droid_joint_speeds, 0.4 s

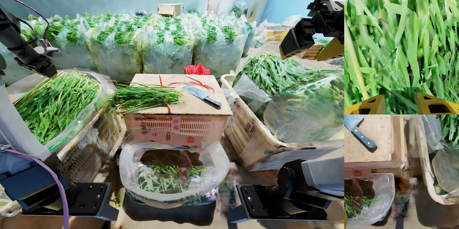R joints -14 76 98 -84 -7 -12, 270 -346 695, 47 1 -88, -1 -100 -2, 93. L joints 33 122 122 -73 6 48, 407 542 561, 30 8 -95, -26 -95 -16, 22. Camera -78 6 801, 72 0 -69, 1 -100 1

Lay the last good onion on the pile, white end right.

[0.00, 0.00, 0.00, 0.00, 0.00, 0.00, 0.00, 0.13, 0.20, 0.29, -0.08, -0.01, 0.02, 0.76]
